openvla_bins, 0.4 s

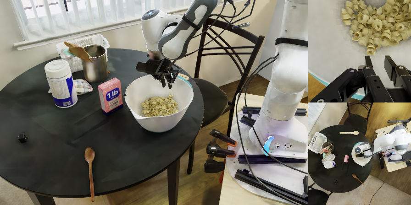R 57 -77 1165, 21 69 70, -88 -18 45, 26. Camera 839, 0 -77 -64

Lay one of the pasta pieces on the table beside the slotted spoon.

128 127 128 128 128 128 77
